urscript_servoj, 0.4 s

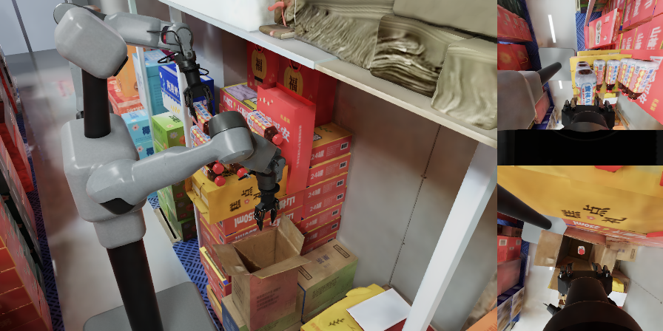R joints 59 64 -116 92 50 -20 -50, 492 -160 477, 0 0 -100, 96 29 0, 62. L joints 63 65 -53 -108 89 -23 -66, 360 96 840, 9 -32 -94, 100 6 7, 56. Camera -7 -1054 1428, 36 75 -55, 90 -43 0
servoj([1.0248, 1.1203, -2.0332, 1.6060, 0.8666, -0.3559, -0.8685]) # right
rq_move(78) # right
servoj([1.1017, 1.1403, -0.9317, -1.8807, 1.5520, -0.4070, -1.1438]) # left
rq_move(95) # left

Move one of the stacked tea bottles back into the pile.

servoj([1.1629, 1.1223, -0.9196, -1.8417, 1.5540, -0.3698, -1.1173]) # left
rq_move(146) # left
